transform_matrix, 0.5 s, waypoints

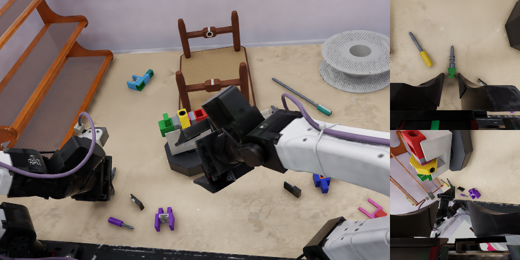R 174 -40 140, 45 54 -71, -58 -42 -69, 77. L 175 199 19, 65 1 -76, -1 -100 -3, 38. Camera -250 -196 701, 65 21 -73, 14 -98 -16
right matrix: 0.677 -0.584 0.449 0.174 -0.725 -0.422 0.544 -0.040 -0.128 -0.694 -0.709 0.140; gripper: 0.077
left matrix: 0.761 -0.012 0.649 0.175 -0.028 -0.999 0.015 0.199 0.649 -0.030 -0.761 0.019; gripper: 0.038

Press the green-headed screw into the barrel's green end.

right matrix: 0.677 -0.583 0.449 0.174 -0.725 -0.423 0.544 -0.040 -0.127 -0.694 -0.709 0.140; gripper: 0.076
left matrix: 0.743 0.007 0.669 0.180 -0.003 -1.000 0.013 0.198 0.669 -0.012 -0.743 0.022; gripper: 0.039
